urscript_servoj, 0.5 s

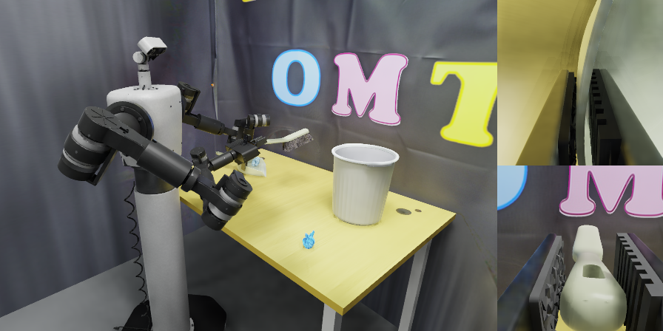R joints -36 97 -3 -106 -48 71 84, 427 130 272, 76 58 29, 60 -80 0, 22. L joints 29 57 -25 -108 109 -123 -37, 319 398 45, -15 28 -95, 52 84 17, 6. Camera 504 -1153 627, -10 93 -34, 99 10 0
servoj([-0.6229, 1.6952, -0.0514, -1.8461, -0.8437, 1.2428, 1.4684]) # right
rq_move(185) # right
servoj([0.4996, 0.9997, -0.4383, -1.8853, 1.9002, -2.1507, -0.6500]) # left
rq_move(237) # left

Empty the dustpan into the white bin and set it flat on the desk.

servoj([-0.6894, 1.5466, -0.0302, -1.9677, -1.2337, 1.6352, 1.4268]) # right
rq_move(255) # right
rq_move(255) # left
